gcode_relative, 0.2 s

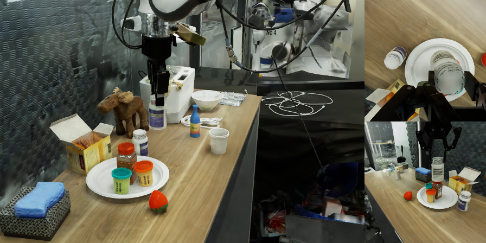R 567 -146 228, 3 -3 -100, -50 87 -4, 40. Camera 286 742 569, 22 -89 -40, -97 -24 0

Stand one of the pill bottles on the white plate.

G91 G1 X13.5 Y-3.3 Z-24.4 A0.1 B-0.1 C1.4 S0.0
